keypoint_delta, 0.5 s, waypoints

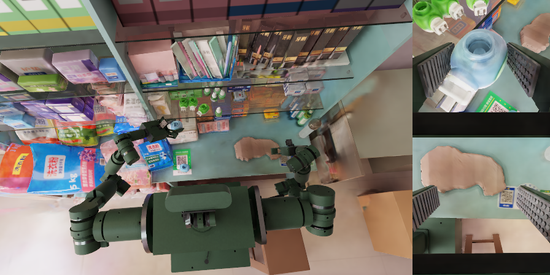R 386 1132 334, -3 95 31, 100 0 10, 85. L -169 1047 444, 54 70 46, 65 0 -76, 59. Camera 1397, -2 94 34, 100 2 0

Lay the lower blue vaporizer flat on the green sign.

L531653495500503445552505452
